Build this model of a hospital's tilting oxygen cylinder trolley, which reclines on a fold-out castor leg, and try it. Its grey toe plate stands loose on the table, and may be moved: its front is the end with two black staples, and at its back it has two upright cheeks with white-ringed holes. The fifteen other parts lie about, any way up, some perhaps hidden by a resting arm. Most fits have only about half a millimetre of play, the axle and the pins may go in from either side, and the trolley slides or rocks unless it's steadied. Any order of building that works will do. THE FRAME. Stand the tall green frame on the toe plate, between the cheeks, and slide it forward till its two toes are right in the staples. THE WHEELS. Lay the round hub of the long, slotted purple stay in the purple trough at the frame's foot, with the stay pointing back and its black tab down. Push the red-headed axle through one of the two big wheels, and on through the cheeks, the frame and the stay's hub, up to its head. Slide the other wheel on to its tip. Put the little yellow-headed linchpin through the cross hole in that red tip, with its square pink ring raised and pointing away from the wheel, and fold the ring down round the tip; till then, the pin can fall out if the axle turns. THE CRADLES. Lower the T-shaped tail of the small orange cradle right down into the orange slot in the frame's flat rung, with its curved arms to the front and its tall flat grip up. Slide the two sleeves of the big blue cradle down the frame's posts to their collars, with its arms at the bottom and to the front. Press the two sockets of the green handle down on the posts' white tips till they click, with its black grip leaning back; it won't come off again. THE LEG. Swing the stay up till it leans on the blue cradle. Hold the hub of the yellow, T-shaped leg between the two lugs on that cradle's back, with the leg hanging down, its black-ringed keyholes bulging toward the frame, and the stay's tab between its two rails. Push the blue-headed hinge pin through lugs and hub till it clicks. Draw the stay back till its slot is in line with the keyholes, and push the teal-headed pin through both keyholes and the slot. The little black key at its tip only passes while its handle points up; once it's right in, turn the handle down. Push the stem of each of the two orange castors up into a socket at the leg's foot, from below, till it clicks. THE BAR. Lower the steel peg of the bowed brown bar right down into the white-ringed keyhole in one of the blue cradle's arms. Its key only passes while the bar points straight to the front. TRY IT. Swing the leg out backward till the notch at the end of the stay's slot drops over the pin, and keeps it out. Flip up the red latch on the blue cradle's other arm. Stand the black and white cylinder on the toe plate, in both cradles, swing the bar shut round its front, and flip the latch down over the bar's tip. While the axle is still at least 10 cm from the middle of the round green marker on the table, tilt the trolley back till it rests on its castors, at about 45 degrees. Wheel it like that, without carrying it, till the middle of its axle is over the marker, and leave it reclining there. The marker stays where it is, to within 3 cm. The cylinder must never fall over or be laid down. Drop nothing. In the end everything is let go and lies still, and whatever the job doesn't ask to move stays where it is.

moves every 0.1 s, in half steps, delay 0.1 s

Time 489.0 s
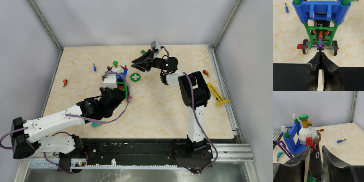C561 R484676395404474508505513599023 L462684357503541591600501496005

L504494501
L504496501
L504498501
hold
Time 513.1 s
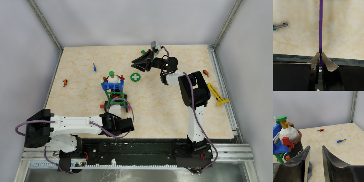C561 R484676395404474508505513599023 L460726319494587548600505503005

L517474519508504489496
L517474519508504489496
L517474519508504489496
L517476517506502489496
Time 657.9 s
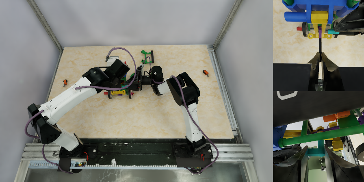C561 R472702376400500498500596472031 L464682364498577564600501502005

R494500499508502501490 L508500501
R494498499520502501490 L508500501
R492498497528502501490 L508500501
R492498499518502501490 L508500501
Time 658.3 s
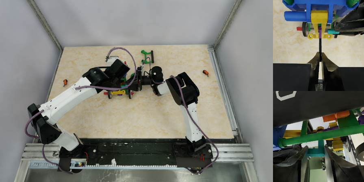C561 R472702376400499498500596474031 L464682364498577564600501502005

R492500499504502501490 L508500501
R494500499 L508500501
R494500499 L508500501
R494500499 L508500501
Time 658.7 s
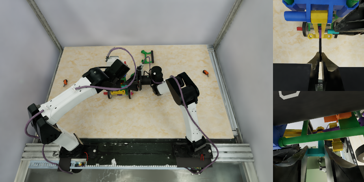C561 R472702376400499498499597477031 L464682364497577564600502502005

R494500499 L508500501
R494500499 L508500501
R494500499 L508500501
R494500499 L508500501
R494500499 L508500501
R494500499 L508500501
R494500499 L508500501
R494500499 L506500501
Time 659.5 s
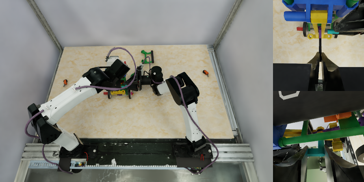C561 R472702376400499498499597476031 L464682364497577564600502502005

R494500499 L506500501
R494500497 L506500501
R494500497 L506500501
R496500497498504500490 L508500501500500498514
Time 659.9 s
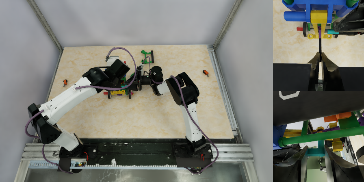C561 R472702376400499498499597476031 L464682364497577564600502502005

R496500497496504499490 L508500501
R498500498492506499490 L508500501
R500502498490506498490 L498500502498498500493
R500502498488506498490 L498500502498498500493
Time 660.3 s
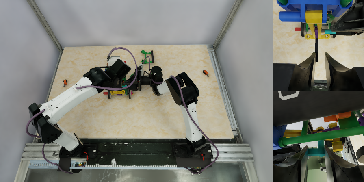C561 R472702376400499498500597475031 L465682364498577564600501501018

R500502498486506498490 L498500502498498498493
R498502498486506498490 L502500502500498498495
R496502497484506497490 L502500502501498496495
R494502497486506498490
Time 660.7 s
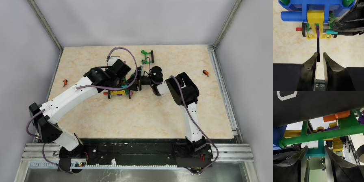C561 R472702376400499498500596473032 L464682364497577564600503502010

R492502499486506498490 L504500503
R490502498488506498490 L504500503
R490502498488506498490 L504500503
R490502498488506498490 L504500503
R490502498488506498490 L504500503
R490502498488506498490 L506500503
R490502498488506498490 L506500503
R490502498488506498490 L504500503
R490502498488506498490 L506500503
R490502498488506498490 L504500503
R490502498490506498490 L504500503
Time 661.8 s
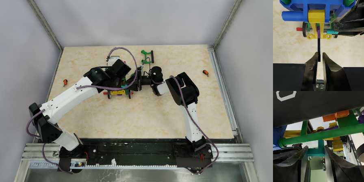C561 R472702377400499498500596471031 L464682364497577564600503502009

R490502498490506498490 L504500503
R490502498490506498490 L504500503
R490502498490506498490 L504500503
R490502498490506498490 L504500503
R490502498490506498490 L504500503
R490502498496506499490 L504500503
R490500498502506498490 L506500503
R490500496504506499490 L506500503
R490500496508506499490 L504500503
R488500496510506500490 L506500503
R488500496512506500490 L504500503
R488500496512506500490 L506500503
R488498496514504500490 L504500503
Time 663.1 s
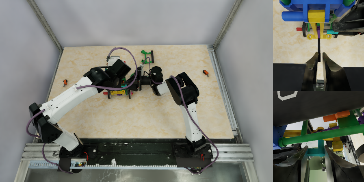C561 R472702377400499499499596474031 L464682364497577564600503502009

R488498496516504499490 L504500503
R488498496518504499490 L504500503
R487498496518504499490 L504500503
R487498496518504499490 L506500503
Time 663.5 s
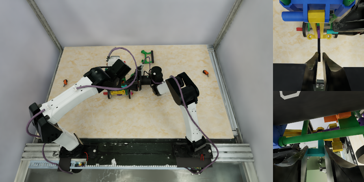C561 R472702377400499499499598478031 L464682364497577564600503502009

R488498496518504499490 L506500503
R493498495516504499490 L504500503
R505498497514502498490
R505498497512502498490
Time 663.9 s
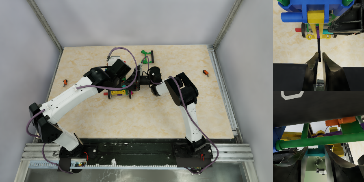C561 R469702376400499500499598482031 L465682364498577564600501501009

R505498497511502498490
R505498497508502499490
R505498497508502499490
R505498497508502499490
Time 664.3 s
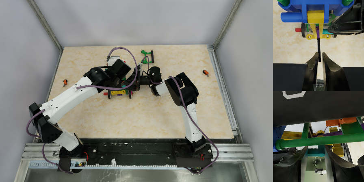C561 R469702376400498500499599484031 L465682364498577564600501502009

R505498497508502499490
R505498497508502499490
R505498497508502499490
R505498497508502499490
R505498497508502499490
R505498497508502499490
R503498496508502499490
R505498497508502499490 L500500500500500500500
R505498497508502499490
R505498497508502499490 L500500500500500500513
R505498497508502499490 L500500500500500500513
R505498497508502499490 L498500500500500502510
R505498497506502499490 L490502500501498506500
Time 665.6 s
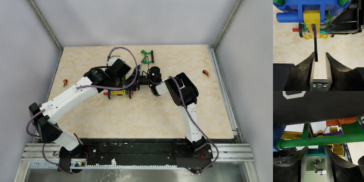C561 R469702376400498500498599484031 L467682364501577564600498501022

R505498497506502499490 L488500500501498506500
R505500497506502499490 L488500500501498506500
R502500498518500499490 L488492496501500506500
R500500500528500501490 L489482492
R500498498544500501490 L486470487501504504500
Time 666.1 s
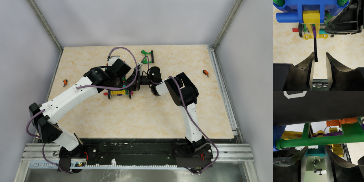C561 R469702376400498500498599488031 L467682364501577564600498501023

R501498496553500501490 L483456481502506502500
R501498494560500502490 L469448481508518499500
R501498494565500501490 L455442480513526496500
R503498494565500501490 L440446482519538493500
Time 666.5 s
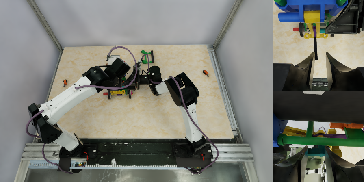C561 R469702376400497499497599511031 L466679363504576565600497497023

R505498493565500501490 L427460486521544493500
R509498493565500501490 L416490492522546502500
R513498494565500501490 L418512494519548509500
R515498494565502501490 L426524494518550511500
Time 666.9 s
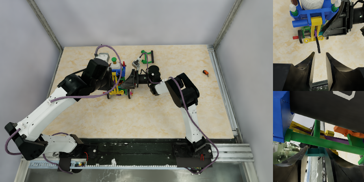C561 R467701375400496498496592539031 L457671362526564572596485478023

R517500495565502501490 L432522493520552512500
R517500493565502501490 L437520491521554510500
R517500495565502501490 L441518488521556510500
R517500495565502501490 L446520485519556509500
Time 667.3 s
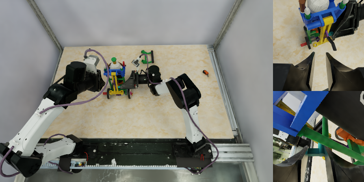C561 R467701374400496498495580560031 L448671364539555574591487461023

R517500495563500500490 L453526480517556509500
R517500495563500500490 L458530475515558507500
R517500495563502500490 L460532471515558505500
R517500493563502500490 L463530469516558503500
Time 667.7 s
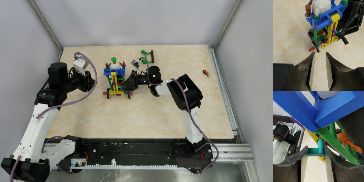C561 R467701373400496497495559580031 L439670365554546571582492443023

R517500495565502501490 L465528466514558500500
R517502495565500501490 L471526465515556496500
R517500495563500500490 L474528463510552491500
R517502495563500500490 L490524460503540492500
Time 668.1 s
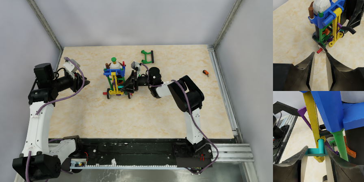C561 R467702372400496496495530595032 L430671366569537563567502426023

R517502495563500500490 L505516458499530494500
R517502495561500500490 L515508460497520495500
R517502495559500502490 L512506464493512495500
R518496479533500499490 L507510469488506496500
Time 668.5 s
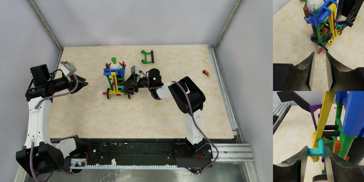C561 R467702371400497495495505600032 L430672365575533557559504419023

R518488464508500499490 L505512470487504496500
R519478448486500500490 L503512472486502498500
R518468438472496499490 L502514476487500496500
R519458436464494500490 L502514478487500496500
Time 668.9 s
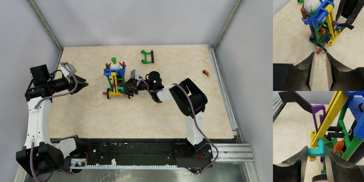C561 R467702368400498499499498600032 L430671363577533555557505418023

R518454440461492502490 L501512482487500496500
R518458450467492501490 L502510486490500498500
R519458459473492502490 L503506492494500499500
R520458465477492502490 L502502498
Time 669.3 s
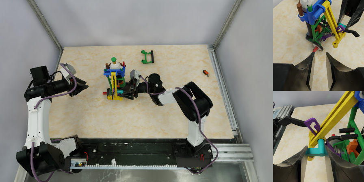C561 R467698362400498500499514599032 L430673361578534553557500418023

R520458465481492505490
R519458469485492506490
R519458471487492506490
R519456471489492504490
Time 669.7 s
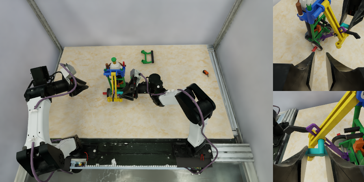C561 R467696359400499501500523597032 L430673361578534553557499418023

R519460473493492505490
R518458475493492505490
R518458477495492507490
R518462479497492508490
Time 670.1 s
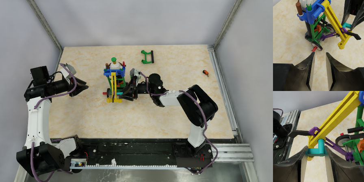C561 R467695358400500501501530596031 L430673361578534553557499418023

R518462479499490508490
R519464481503490509490
R519464481503490507490
R519464481505490507490
